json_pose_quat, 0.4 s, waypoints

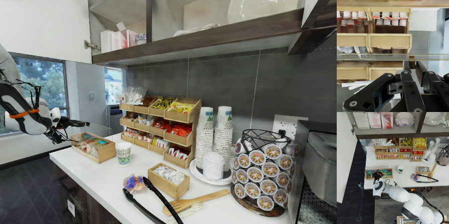R 596 513 204, 97 4 -25, -5 100 0, 15. Camera 222 -412 435, 79 59 -16, 60 -80 2
{"arm": {"position": [0.596, 0.513, 0.204], "rotation": [0.613, -0.017, 0.790, 0.015], "gripper": 0.015}}

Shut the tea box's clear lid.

{"arm": {"position": [0.553, 0.511, 0.172], "rotation": [0.730, -0.025, 0.683, 0.025], "gripper": 0.000}}
